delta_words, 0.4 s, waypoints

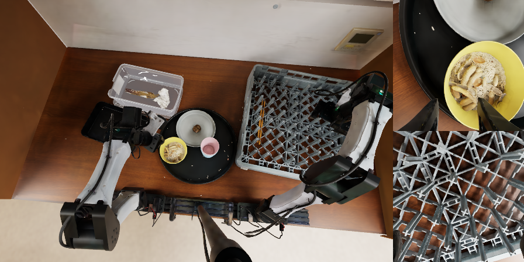R 492 695 277, 8 99 13, 83 0 -55, 93. L -141 781 233, 39 89 23, 81 -22 -54, 32. Camera 905, 1 94 33, 100 -1 0

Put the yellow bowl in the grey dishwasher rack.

R up 1 tipaway 0 close 1 L right 6 down 53 away 13 tipaway 12 ccw 3 tipright 8 close 1
